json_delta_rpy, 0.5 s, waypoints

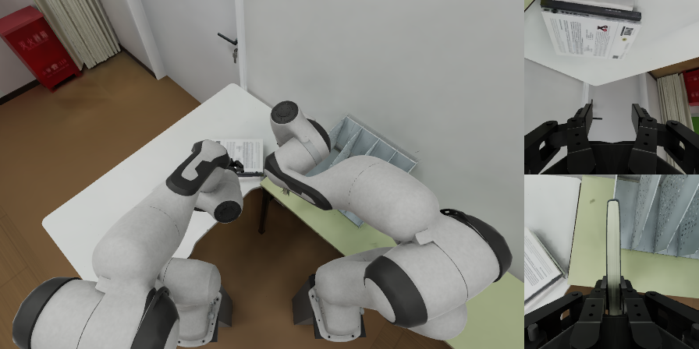R 413 -118 317, 22 -22 -95, -62 -78 3, 11. L 405 143 301, 81 14 -56, -17 99 0, 45. Camera -141 27 1154, 50 -2 -86, -3 -100 1

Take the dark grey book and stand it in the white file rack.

{"right": {"position": {"x": -16.4, "y": -16.0, "z": 0.5}, "rotation": {"roll": -0.8, "pitch": -3.5, "yaw": -6.0}, "grip": 0.01}, "left": {"position": {"x": -0.2, "y": 1.0, "z": -1.1}, "rotation": {"roll": 0.3, "pitch": 0.0, "yaw": 0.1}}}
